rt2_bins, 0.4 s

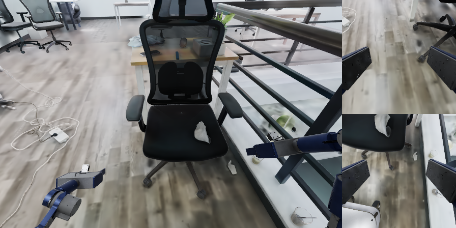R 507 -344 710, 56 11 -82, 19 -98 0, 86. L 570 386 463, 73 1 -68, 2 -100 1, 86. Base. Camera 112 -2 1210, 78 0 -63, 0 -100 0

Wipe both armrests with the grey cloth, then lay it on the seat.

0 128 128 128 128 128 128 0 128 128 128 128 128 128 0 142 136 128
